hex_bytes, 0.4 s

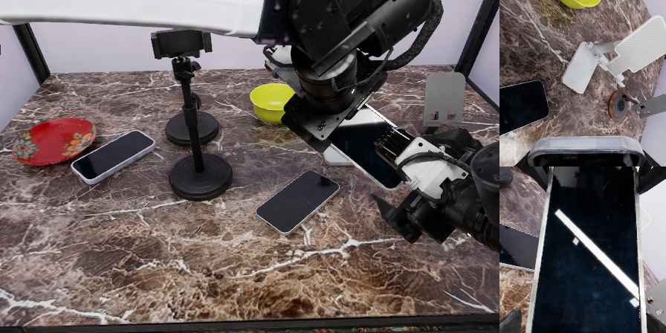R 203 320 350, -32 32 89, 63 -63 45, 94. L 118 269 413, 29 74 60, 66 -61 44, 76. Camera 435, -1 66 75, 100 1 0

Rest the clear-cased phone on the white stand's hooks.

7FA7FD8088097F98070917FE7FF7FE80080080059A
